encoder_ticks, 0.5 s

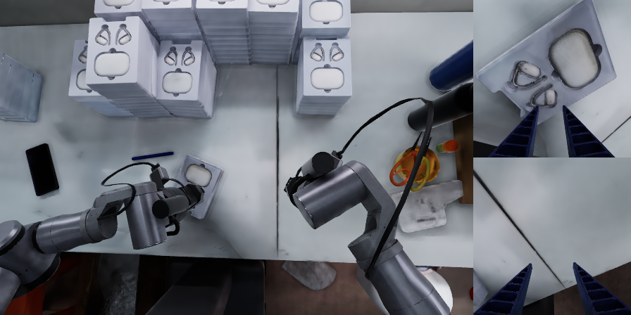R joints -31 -71 34 -102 -73 81 -28, 308 -352 122, 0 0 -100, -50 -86 0, 60. L joints -53 17 -61 -91 42 85 -23, 301 -46 64, 11 -10 -99, 60 -78 15, 35. Camera 328 -237 868, 12 9 -99, 2 -100 -9
1692,1238,2439,889,1216,2971,1724,60,1449,2244,1354,1012,2526,3016,1788,35

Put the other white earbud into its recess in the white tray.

1692,1238,2439,889,1216,2971,1724,60,1411,2304,1378,910,2586,3075,1755,80
